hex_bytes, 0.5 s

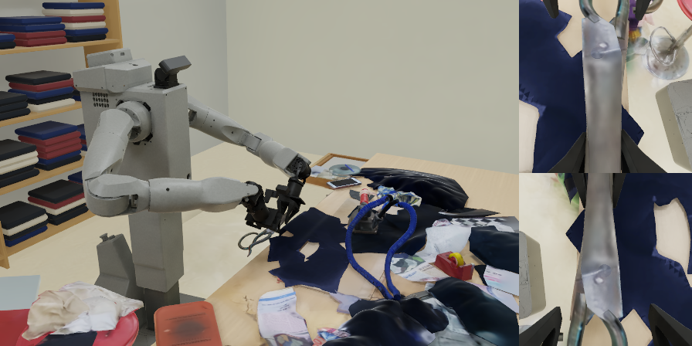R 33 765 1531, 30 82 49, 86 -1 -51, 69. L 87 781 1630, -34 75 -56, -86 -1 51, 25. Base. Camera 881, 0 34 94, 100 0 0

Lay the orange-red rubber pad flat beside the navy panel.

74C75D5597867D17DB392806801800803807805FFF800800800
